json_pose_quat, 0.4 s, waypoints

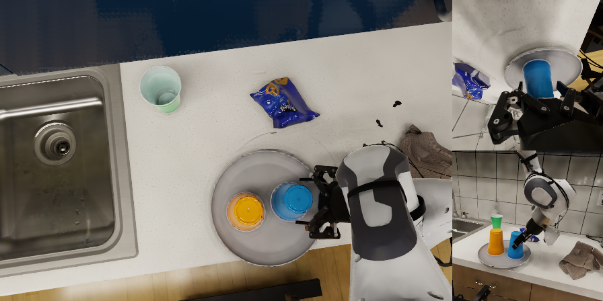R 457 -144 66, 14 53 -83, -97 26 0, 87. Camera 441 23 907, 18 -3 -98, -14 -99 0
{"arm": {"position": [0.457, -0.144, 0.066], "rotation": [0.228, -0.583, 0.760, 0.174], "gripper": 0.087}}

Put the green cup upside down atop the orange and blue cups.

{"arm": {"position": [0.446, -0.177, 0.130], "rotation": [0.224, -0.583, 0.761, 0.175]}}
